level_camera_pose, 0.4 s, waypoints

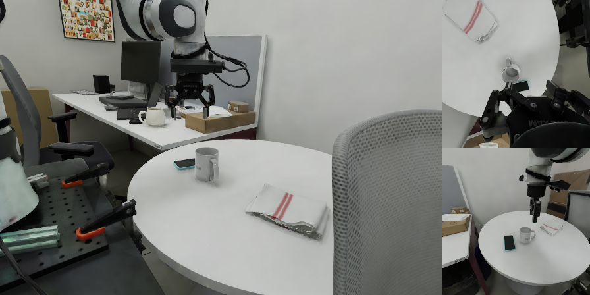R -85 177 721, 2 100 0, -97 2 -24, 88. Camera 388, 2 34 94, 100 -5 0
R479544430502600500403502476088

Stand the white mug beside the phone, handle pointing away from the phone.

R478544431499600500403499474088
